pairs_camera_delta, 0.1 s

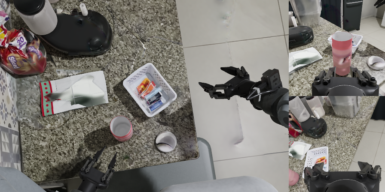R 195 -58 1203, -57 -29 77, 78 -50 38, 89. L -105 169 1246, 39 -65 65, 89 44 -9, 39. Camera 1350, 0 -20 -98

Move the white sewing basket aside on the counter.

R: position x=-36 y=+0 z=+25 rotation rx=-4.5 ry=+2.4 rz=-3.6 | L: position x=+0 y=+0 z=+0 grip=+1
